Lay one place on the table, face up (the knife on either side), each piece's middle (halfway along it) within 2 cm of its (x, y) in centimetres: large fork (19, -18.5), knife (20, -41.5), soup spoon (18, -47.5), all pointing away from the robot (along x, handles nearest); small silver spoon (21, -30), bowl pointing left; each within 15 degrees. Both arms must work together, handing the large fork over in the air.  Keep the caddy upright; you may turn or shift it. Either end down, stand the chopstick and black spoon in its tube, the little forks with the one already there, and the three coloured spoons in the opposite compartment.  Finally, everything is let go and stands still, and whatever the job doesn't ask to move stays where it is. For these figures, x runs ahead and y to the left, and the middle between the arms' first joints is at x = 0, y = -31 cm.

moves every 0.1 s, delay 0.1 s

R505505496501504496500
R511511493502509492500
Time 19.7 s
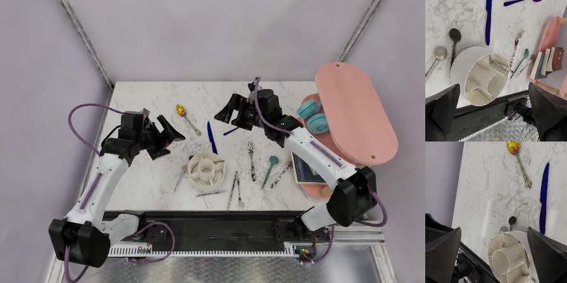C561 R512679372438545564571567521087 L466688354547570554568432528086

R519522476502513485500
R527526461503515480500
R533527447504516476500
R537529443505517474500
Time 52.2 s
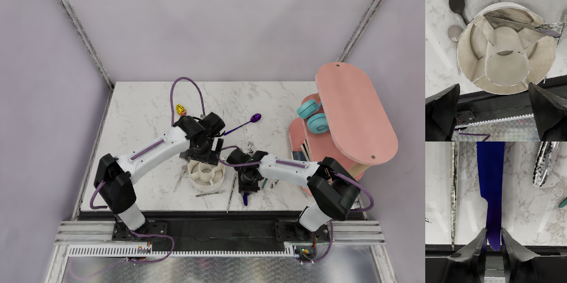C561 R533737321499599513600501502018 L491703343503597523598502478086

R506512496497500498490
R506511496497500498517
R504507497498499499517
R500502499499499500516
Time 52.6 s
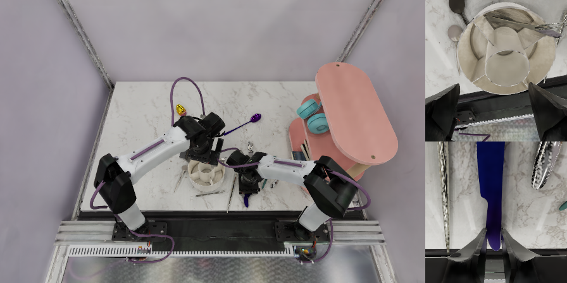C561 R535739320501599512600499501026 L491703343503597523598502478086

hold
hold
hold
hold
R504493496498499498500
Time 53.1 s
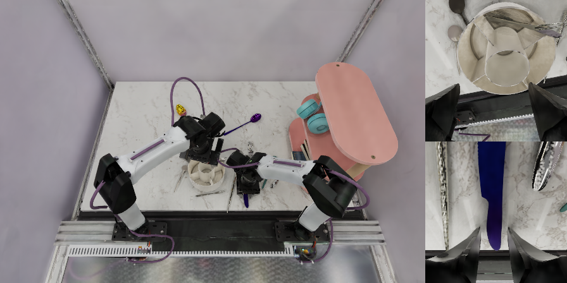C561 R534740320501599512600499502035 L491703343503597523598502478086

R507486493497500497500
R506475494497500497500
R503465497
R501458504504502503500
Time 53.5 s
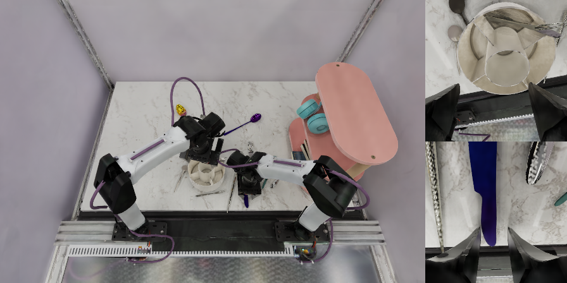C561 R536738318504600509600496502035 L491703343503597523598502478086

R502456509509504505500
R511464509512506505500 L506506500
R519473510513509503500 L512511500500500499500
R521482510512509501500 L515519500
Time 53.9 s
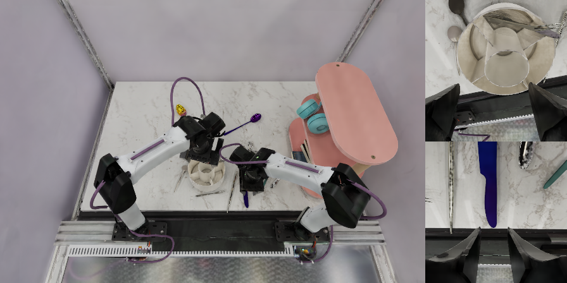C561 R536728320499599515600501501035 L492704343504597523597502478086

R521491507509509499500 L516524500500500498500
R515495504506507498500 L509526499
R510497503504506498500 L503526499500498500500
R507497503503505499500 L501522499
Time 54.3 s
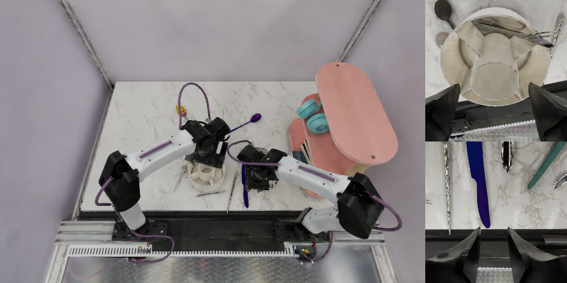C561 R540725321498597523600503497035 L496710343504597523597501476086

R506497502503504499500 L501519500
R506497502502504499500 L501514500
R506497502502504499500 L500509500
R505497502502504499500 L500505500
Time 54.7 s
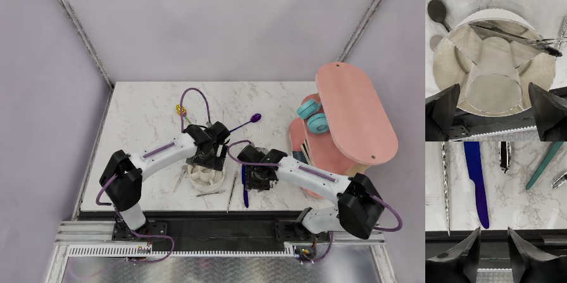C561 R541725322499597523600502496035 L496715343505597523597501476086

R504498501502503499500 L499504499
R502500500 L498504498
L498504498
L497504498499499501460
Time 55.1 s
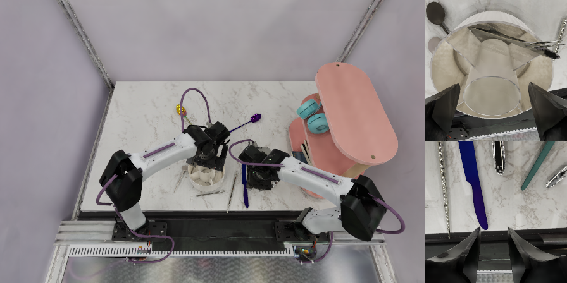C561 R542724322500597525600502492035 L496715343505597523597500477086

L498503499499499501460
L498501500499500501460
L499501500499500500460
L499501500499500500460
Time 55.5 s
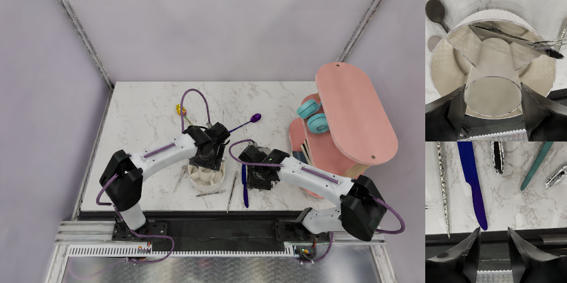C561 R542724322501597526600501492035 L496715342505597523597501477063

L499501500499500500460
L499498500
L499494500
L499490499
L499485499
L499482499
L499478500
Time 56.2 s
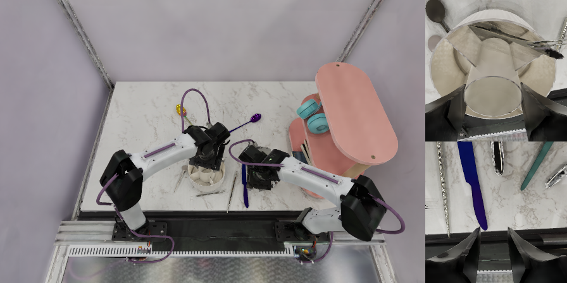C561 R542724322501597526600501492035 L496715342504597522597501477063

L501478501
L502480502
L503483502502500497490
L503485503502500497490
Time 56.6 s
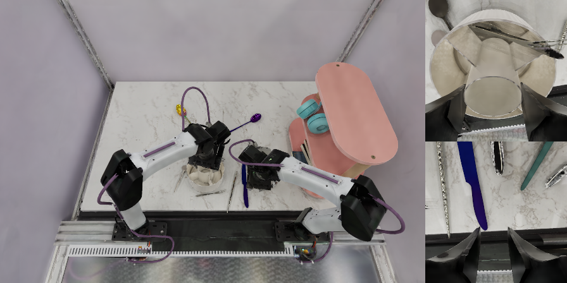C561 R542724322501597526600501492035 L495714342502598521597503477063

L503485503502500497490
L503485503502500497490
L503486503502500497490
L503488502502500497490
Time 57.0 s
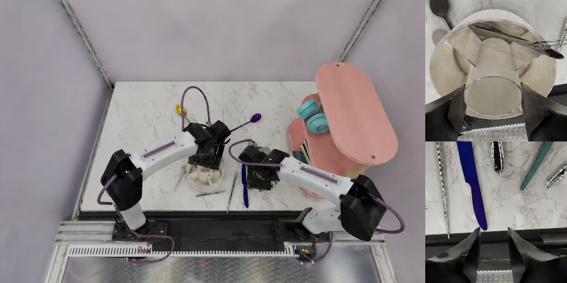C561 R542724322501597525600501492035 L495713342502598521597503477063

L502491501
L501494500
L500494500
L501495501
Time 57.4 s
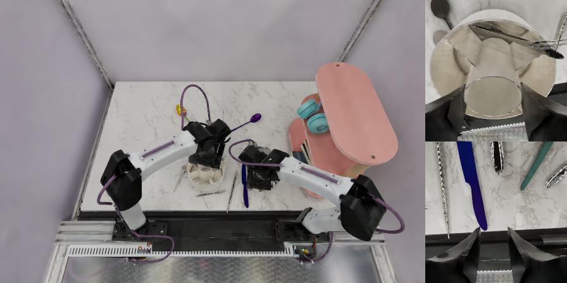C561 R542724322501597525600501492035 L496711342503598522597502477063

L501496501
hold
hold
hold
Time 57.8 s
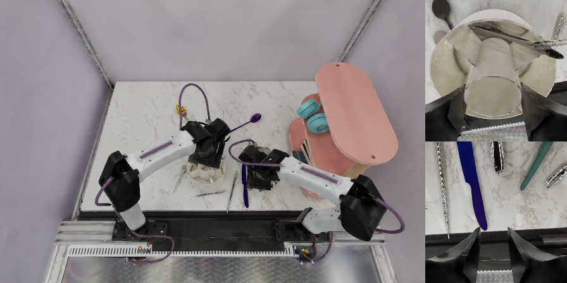C561 R542724322501597525600501492035 L496710342504597523597501477063

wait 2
L502501509500499501490
L504501519500497501490
L508502533500494501490
L508508545499492502490
L506513549497490503490
